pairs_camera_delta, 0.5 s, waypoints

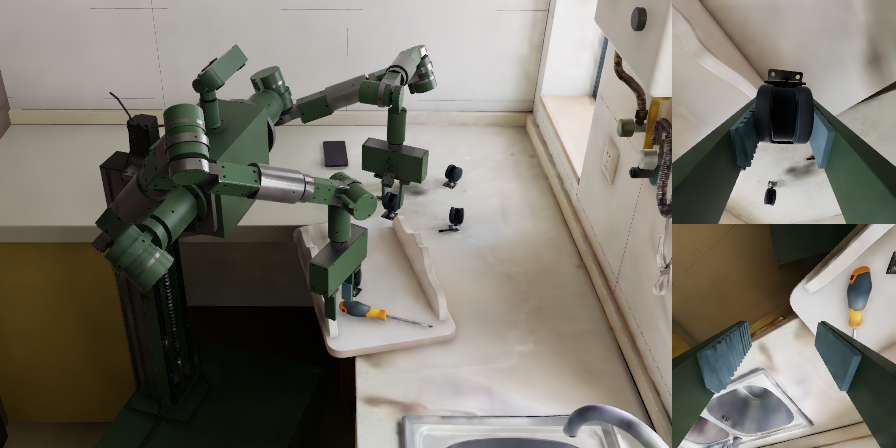R 6 164 1635, 0 83 56, 50 -48 71, 59. L 140 -59 1987, 0 82 57, -91 -24 34, 34. Camera 1226, 0 -83 -56

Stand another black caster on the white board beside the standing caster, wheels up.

R: position x=+0 y=+0 z=+0 grip=-1 | L: position x=-80 y=+86 z=-28 rotation rx=+0.2 ry=+5.0 rz=+2.6 grip=-34
